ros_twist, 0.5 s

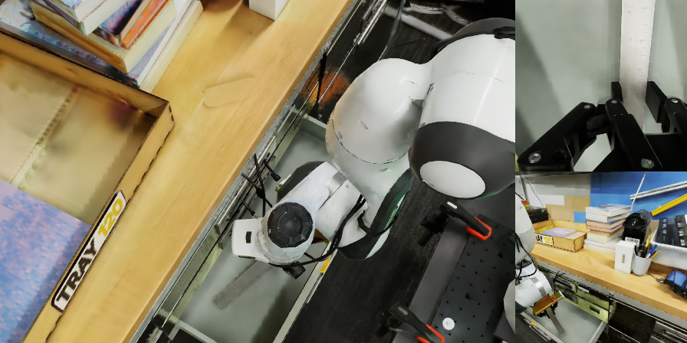R 470 120 32, 11 -11 -99, -95 29 -14, 26. Camera 316 446 1300, 20 -34 -92, -86 -51 0

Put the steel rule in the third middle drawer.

twist: {linear: {x: -0.001, y: 0.001, z: -0.001}, angular: {x: 0.00, y: 0.00, z: 0.00}}
gripper: {position: 0.000}
